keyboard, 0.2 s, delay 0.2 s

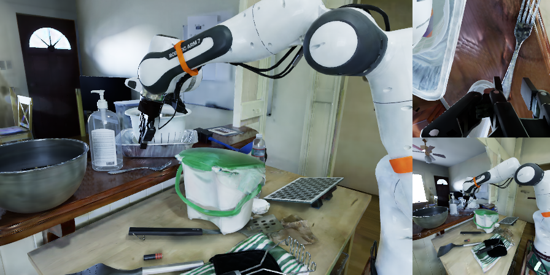R -204 259 838, -28 95 17, 35 26 -90, 30. Camera 518, 1 27 96, 100 -2 0

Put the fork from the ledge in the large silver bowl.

> x1
